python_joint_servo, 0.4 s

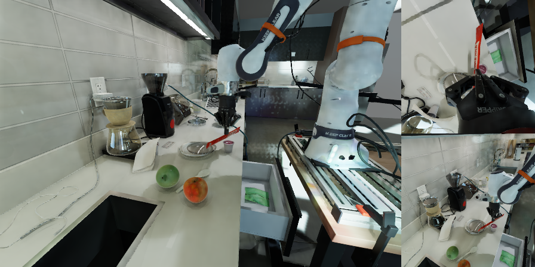R joints -11 -2 12 -153 4 150 -64, 409 8 89, -3 2 -100, -87 48 3, 1. Camera 358 720 340, 22 -91 -35, -97 -23 0
arm.servo_j([-0.194, -0.030, 0.214, -2.672, 0.077, 2.615, -1.119])
arm.gripper.move(0.001)

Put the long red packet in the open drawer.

arm.servo_j([-0.061, -0.237, 0.243, -2.895, 0.256, 2.660, -1.272])
arm.gripper.move(0.000)
